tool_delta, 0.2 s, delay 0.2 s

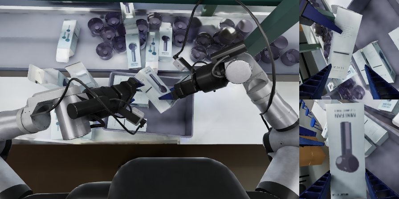R 79 655 191, -75 66 -5, 52 63 58, 68. L -25 621 186, 57 75 35, -49 65 -58, 75. Camera 884, 3 97 25, 100 -3 0

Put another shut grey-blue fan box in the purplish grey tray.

R503495507500500499496 L502499497504501507501
